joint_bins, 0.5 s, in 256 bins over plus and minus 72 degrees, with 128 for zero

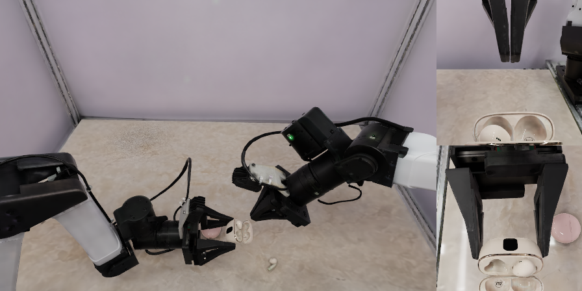R joints 51 83 69 -43 -25 -31, 175 -73 203, -2 66 -75, 100 1 -3, 0. L joints -56 117 33 86 32 -2, 172 -18 139, 3 -100 4, -100 -3 1, 53. Camera -146 -6 657, 75 2 -66, 3 -100 0

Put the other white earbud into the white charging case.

129 132 133 112 138 141 0 135 102 105 125 133 127 123
